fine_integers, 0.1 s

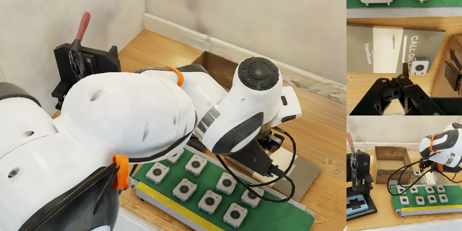R 772 -142 104, 33 9 -94, -6 100 7, 55. Camera 149 -369 899, 54 40 -74, 59 -81 0
77212,-14193,10372,-692,27944,1166,5545

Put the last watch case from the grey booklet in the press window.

83617,-13290,7325,-251,27800,1551,5640
